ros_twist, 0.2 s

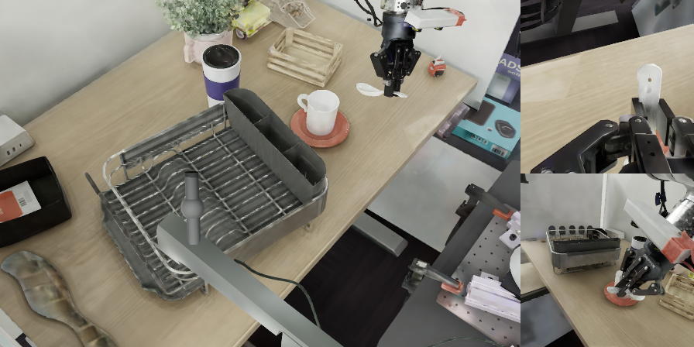R 449 -132 133, -31 39 -87, 33 90 29, 16. Camera 102 780 988, 38 -50 -78, -78 -63 2

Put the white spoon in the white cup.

twist: {linear: {x: 0.061, y: 0.169, z: 0.149}, angular: {x: 0.16, y: 0.86, z: -0.67}}
gripper: {position: 0.000}
